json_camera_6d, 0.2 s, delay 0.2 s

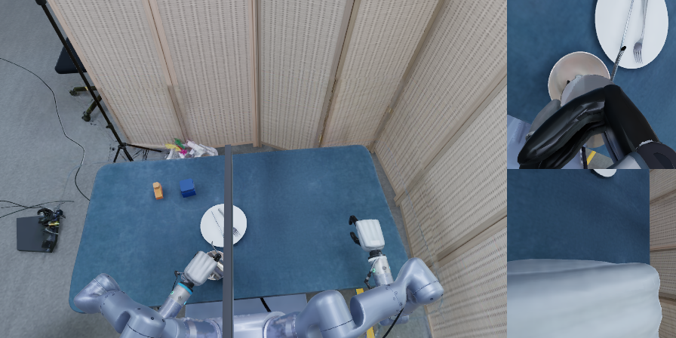R 358 218 1135, -49 6 87, -13 -99 -1, 26, tips -13 100 107, -31 124 131, -29 79 78, -42 81 65, -57 77 56. L -166 351 1160, 20 21 96, 69 -72 2, 64, tips 14 81 126, 30 136 145, 31 72 91, 42 74 73, 59 72 66. Camera 1301, -1 -55 -83
{"right": {"position": [0.358, 0.218, 1.135], "rotation": [-0.863, 0.120, -0.490, -0.133, -0.991, -0.008], "gripper": 0.026, "thumb": [-0.013, 0.100, 0.107], "index": [-0.031, 0.124, 0.131], "middle": [-0.029, 0.079, 0.078], "ring": [-0.042, 0.081, 0.065], "little": [-0.057, 0.077, 0.056]}, "left": {"position": [-0.166, 0.351, 1.160], "rotation": [-0.697, -0.657, 0.288, 0.690, -0.724, 0.018], "gripper": 0.064, "thumb": [0.014, 0.081, 0.126], "index": [0.030, 0.136, 0.145], "middle": [0.031, 0.072, 0.091], "ring": [0.042, 0.074, 0.073], "little": [0.059, 0.072, 0.066]}}

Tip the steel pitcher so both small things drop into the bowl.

{"right": {"position": [0.358, 0.218, 1.135], "rotation": [-0.863, 0.119, -0.492, -0.133, -0.991, -0.007], "gripper": 0.030, "thumb": [-0.013, 0.100, 0.106], "index": [-0.031, 0.124, 0.131], "middle": [-0.029, 0.079, 0.078], "ring": [-0.042, 0.081, 0.065], "little": [-0.057, 0.077, 0.056]}, "left": {"position": [-0.215, 0.341, 1.162], "rotation": [-0.653, -0.749, 0.114, 0.757, -0.652, 0.049], "gripper": 0.018, "thumb": [0.014, 0.081, 0.126], "index": [0.030, 0.136, 0.145], "middle": [0.031, 0.072, 0.091], "ring": [0.042, 0.074, 0.073], "little": [0.059, 0.072, 0.066]}}
